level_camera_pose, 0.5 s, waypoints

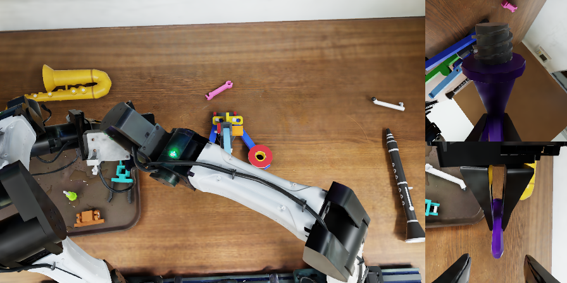R -178 676 279, -50 70 52, -5 -62 78, 41. L -218 725 314, 85 37 36, -6 -62 78, 11. Camera 890, 0 93 36, 100 0 0
R455669320450570552495438578041 L446681328585537536494438578011

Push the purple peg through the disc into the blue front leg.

R453673323452570553495438578040 L446681328585537536494437578000
